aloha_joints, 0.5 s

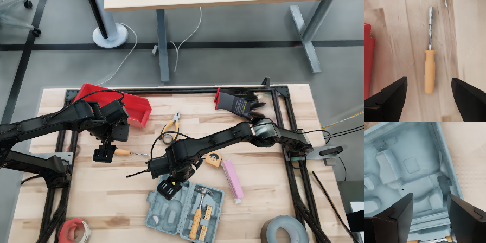R joints 7 137 121 -70 -9 55, -83 15 59, -16 5 -99, 67 -73 -15, 31. L joints 21 74 58 -63 2 34, 80 228 137, 3 -20 -98, -97 24 -8, 47. Camera -323 53 1052, 44 -7 -89, -14 -99 1
[0.366, 1.294, 1.016, -1.094, 0.039, 0.600, 0.59, 0.128, 2.388, 2.103, -1.222, -0.152, 0.953, 0.39]

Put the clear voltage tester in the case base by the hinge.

[0.366, 1.294, 1.016, -1.094, 0.039, 0.600, 0.59, -0.005, 2.426, 2.140, -1.193, -0.208, 0.441, 0.39]
